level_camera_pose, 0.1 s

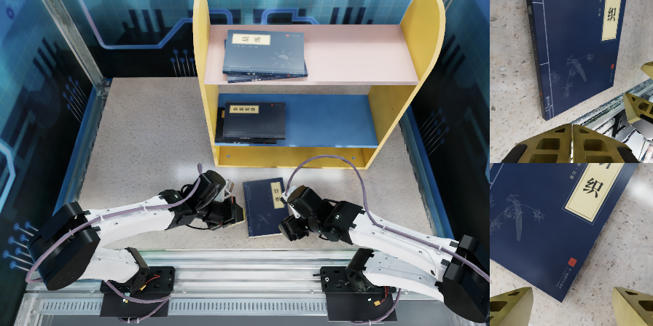R 133 889 320, -29 90 34, 82 5 57, 54. L -20 872 321, 69 73 6, 72 -69 6, 0. Camera 945, -1 86 50, 100 1 0
R533722330471590534582505557054 L495718330569573506572431506000

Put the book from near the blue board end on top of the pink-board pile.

R531718332463580548590518539048 L495722329568573506573432506000
